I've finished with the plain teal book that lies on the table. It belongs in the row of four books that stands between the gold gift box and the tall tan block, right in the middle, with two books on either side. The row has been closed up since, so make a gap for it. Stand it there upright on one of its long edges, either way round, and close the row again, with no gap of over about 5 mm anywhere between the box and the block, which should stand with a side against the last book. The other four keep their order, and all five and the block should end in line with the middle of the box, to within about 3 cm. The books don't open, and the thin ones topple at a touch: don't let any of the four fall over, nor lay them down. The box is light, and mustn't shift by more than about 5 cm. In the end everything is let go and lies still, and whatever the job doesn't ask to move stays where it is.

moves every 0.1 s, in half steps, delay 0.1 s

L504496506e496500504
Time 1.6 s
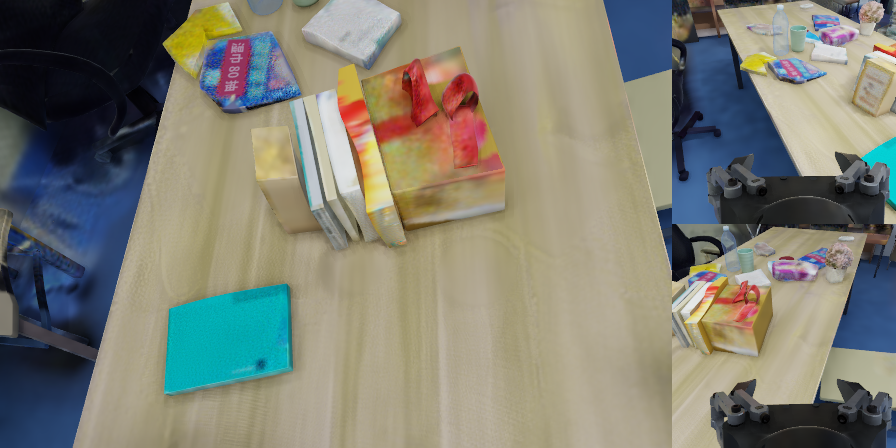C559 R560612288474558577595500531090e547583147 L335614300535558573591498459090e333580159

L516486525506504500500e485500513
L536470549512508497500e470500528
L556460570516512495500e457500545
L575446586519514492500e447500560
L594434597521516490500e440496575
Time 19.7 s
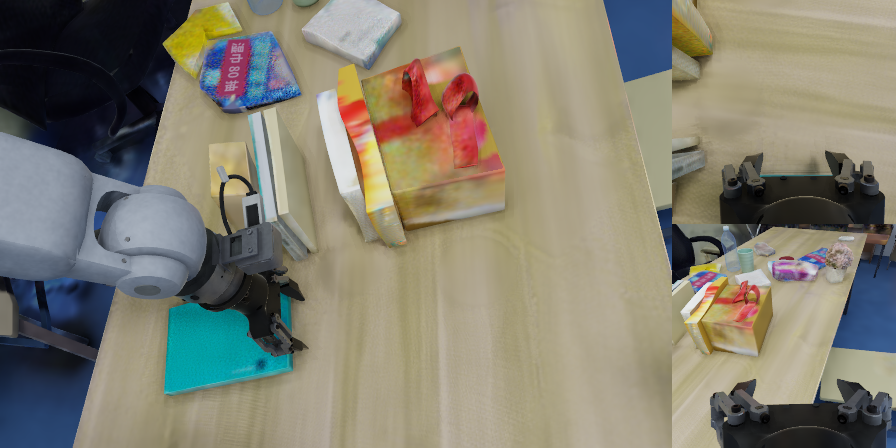C559 R560612288474558577595500531090e547583147 L441669304517599502511500401070e376522298

hold
L498512502
L494524502
L490530501
L490522501
L486518501
L480516502
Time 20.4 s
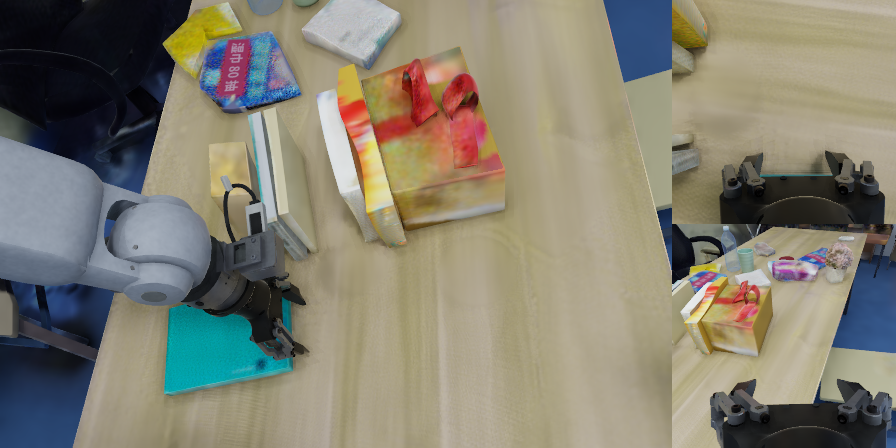C559 R560612288474558577595500531090e547583147 L440674304517598502511500401070e376524299

L473512494500504500500
L471506488500510500500
L477502486498508500500
L475500490500506500500
L469500492500506500500
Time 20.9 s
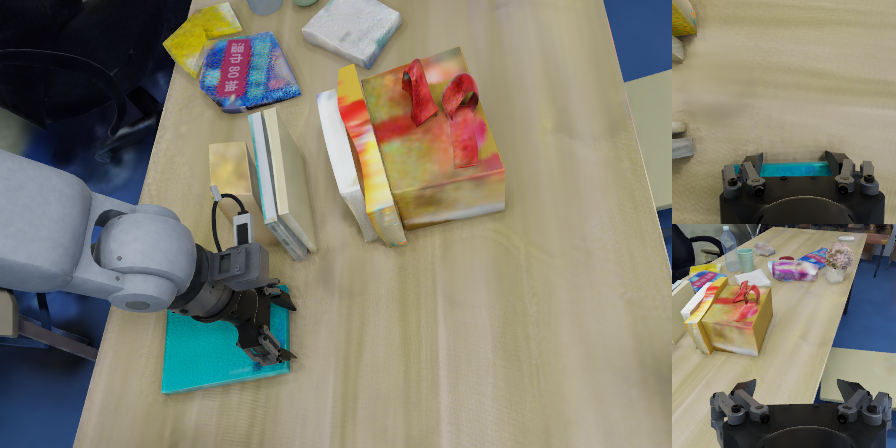C559 R560612288474558577595500531090e547583147 L435675303518598501505500400070e373524298

L463502491498506502500e473498492
L465502493500506502500e473498492
L465502491500504500500
L465502489498506500500
L473502492
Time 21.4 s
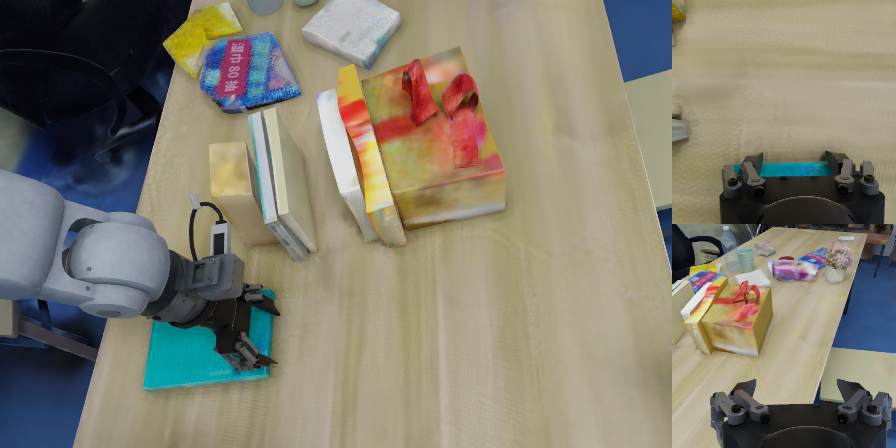C559 R560612288474558577595500531090e547583147 L427676301518598500499500400070e368523296

L476500498
L470500498
L464502499
L464502499
L466502499
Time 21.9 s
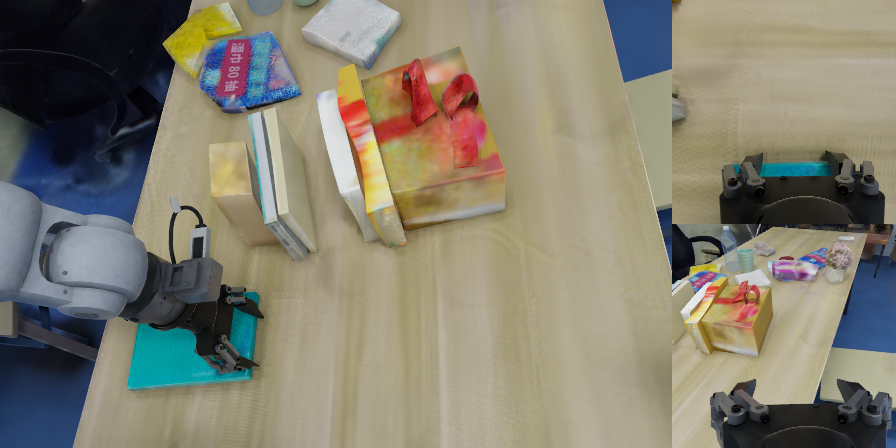C559 R560612288474558577595500531090e547583147 L421675301518598499498500400070e364522295

L466502499
L478502498
L478500498
L472500496
L464502497
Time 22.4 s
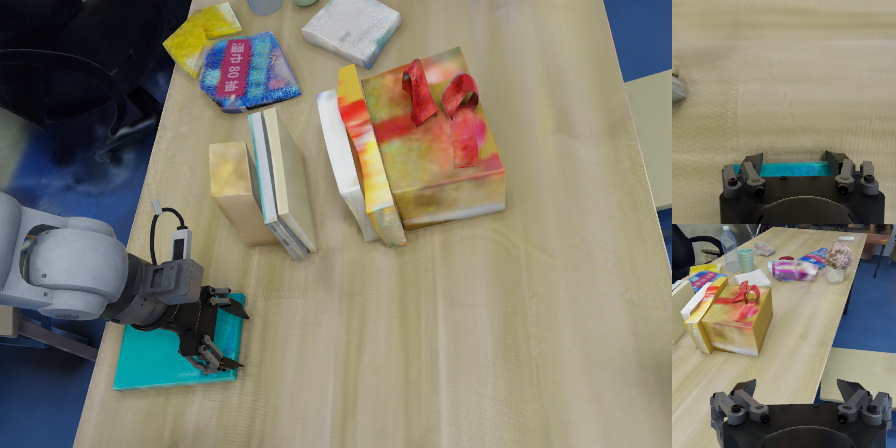C559 R560612288474558577595500531090e547583147 L415675301518598500498500400070e361521292

L464502497
L466502499
L466500499
L476500498
L476502498
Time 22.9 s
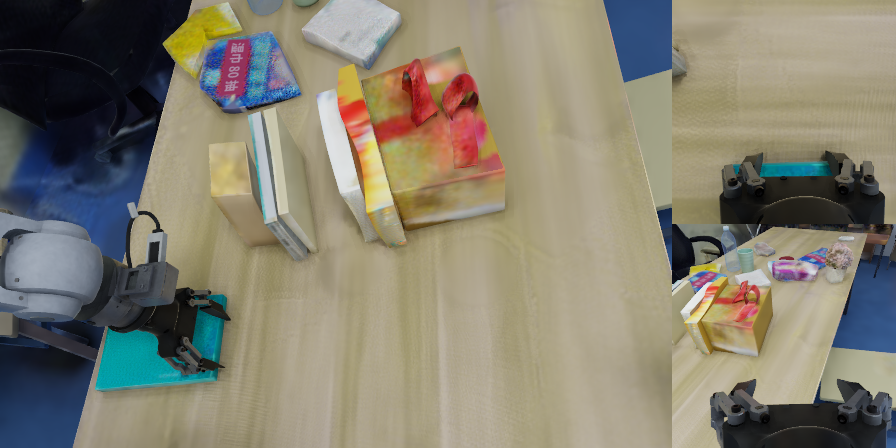C559 R560612288474558577595500531090e547583147 L408675301518598500498500400070e357519290

L472502498
L464502499
L464500499
L464500501
L466502501
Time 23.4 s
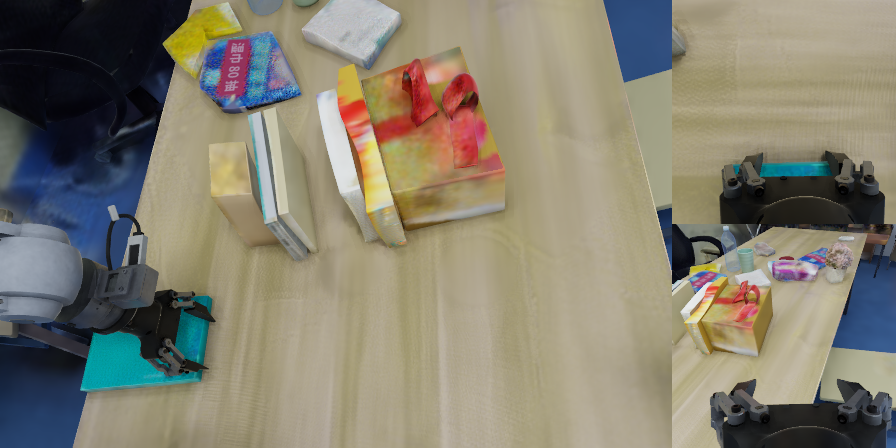C559 R560612288474558577595500531090e547583147 L401675301518598499498500400070e354518287

L466502501
L464502501
L464500501
L464500501
L464502503
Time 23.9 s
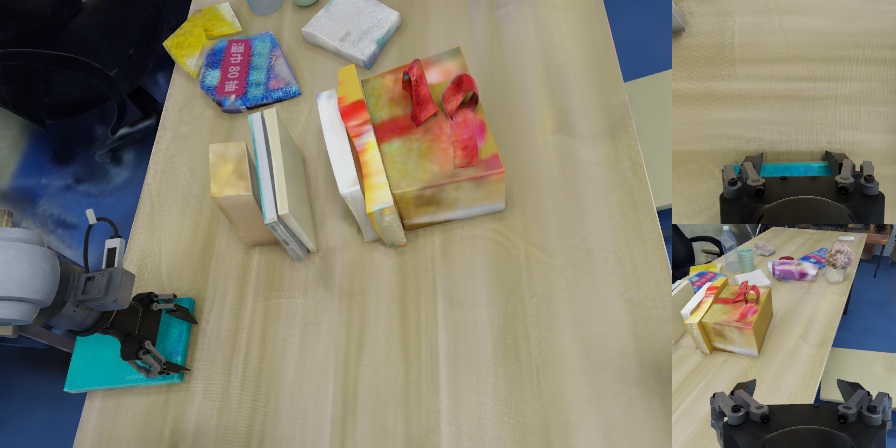C559 R560612288474558577595500531090e547583147 L394675301518598499498500400070e350517285

L464502503
L474502502
L474500500
L470500500
L478472502
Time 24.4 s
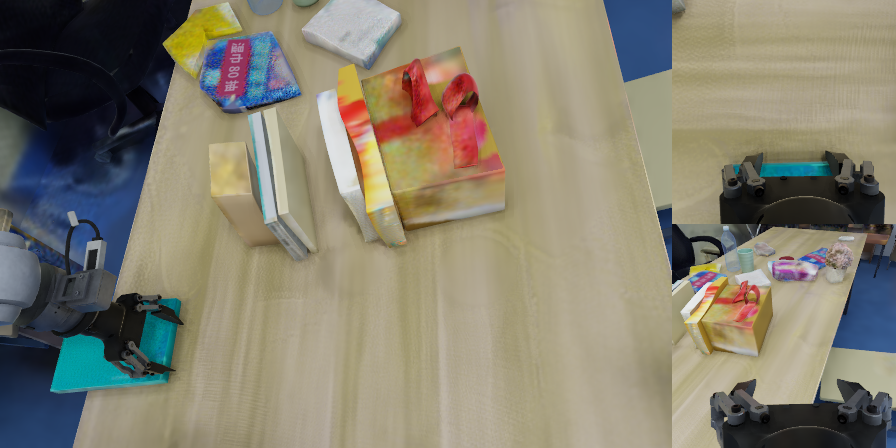C559 R560612288474558577595500531090e547583147 L388676301518598499498500400070e347515281

L492442501
L482444495516506497500
L461460489530512494500
L453470470529510492500
L454470474529510492500
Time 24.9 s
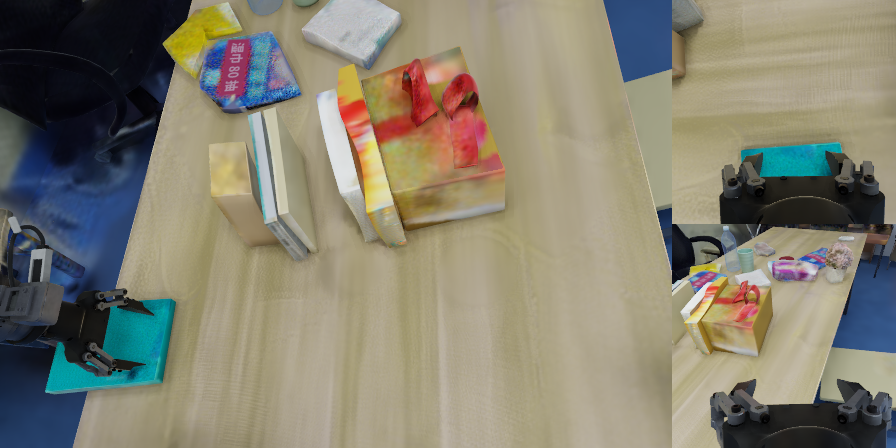C559 R560612288474558577595500531090e547583147 L380664301522596516491518402070e341507268

L454470474529510492500
L452470474531510492500
L452472474531510492500
L450472474529510492500
L448472476529510492500
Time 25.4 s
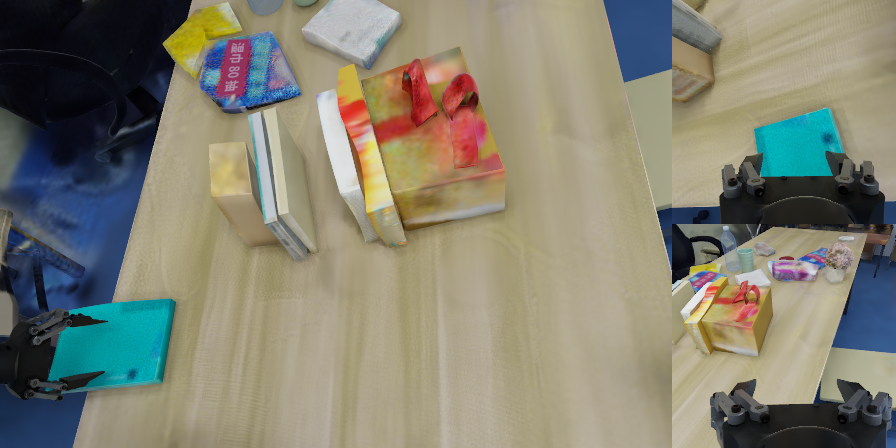C559 R560612288474558577595500531090e547583147 L370655297533585540481548414070e333503252

L446474476529510492500
L442474478529508492500
L442474480532508494500
L461488487518504497500
L479502492
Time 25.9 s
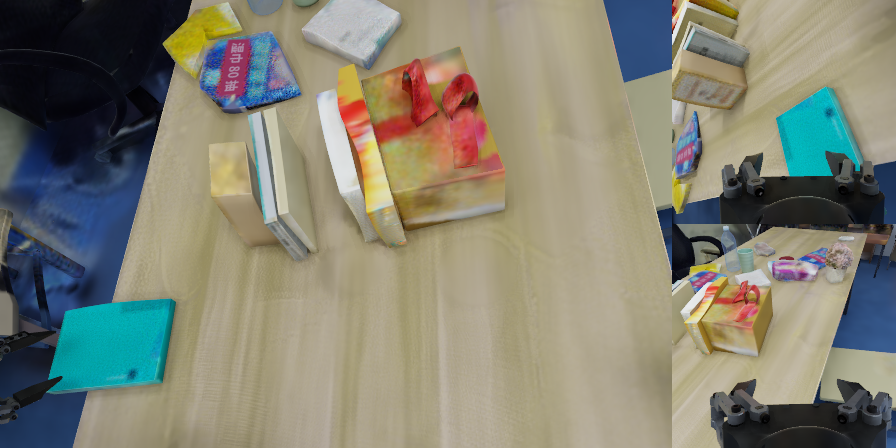C559 R560612288474558577595500531090e547583147 L358648293543570557478569431070e328505245

hold
hold
hold
L492508495502502500500
L483516491506502500500
L475520490508500499500
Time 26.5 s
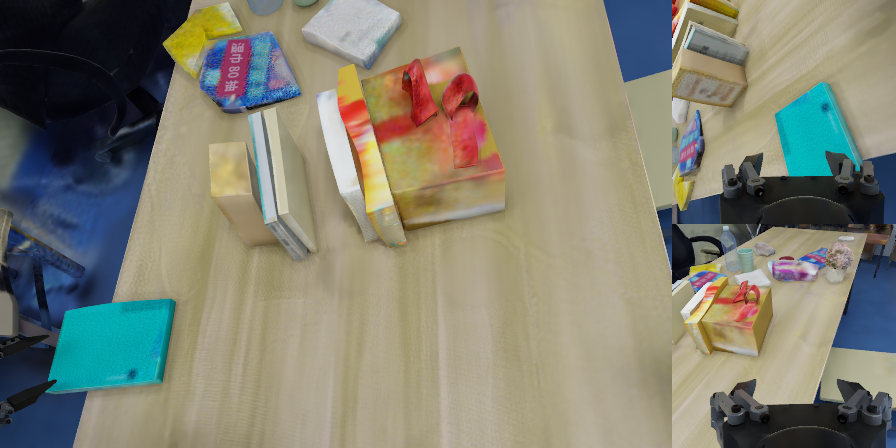C559 R560612288474558577595500531090e547583147 L357649293544568559478571434070e326508244

L475520488508500497500
L479516492
L479518492504502500500
L481518491508502499500
L475522488508502499500
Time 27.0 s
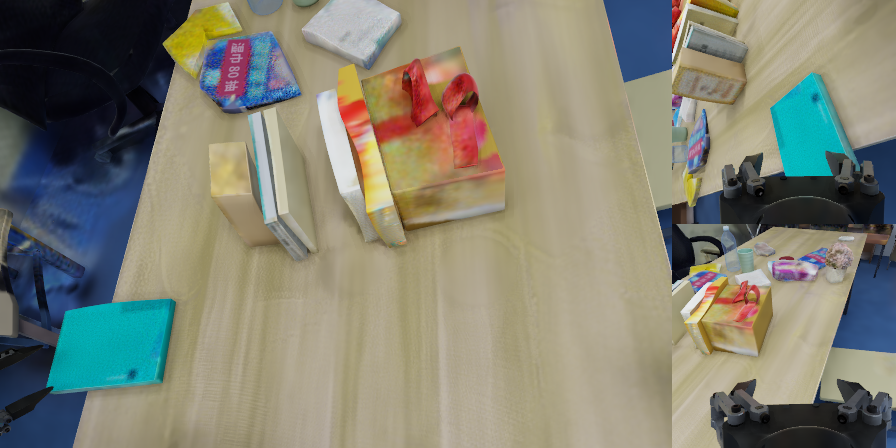C559 R560612288474558577595500531090e547583147 L352653291546563563478576439070e320516243

L477522486508502499500
L479516492506500500500
L483518491506500498500
L481520491510502497500
L479526488512502499500
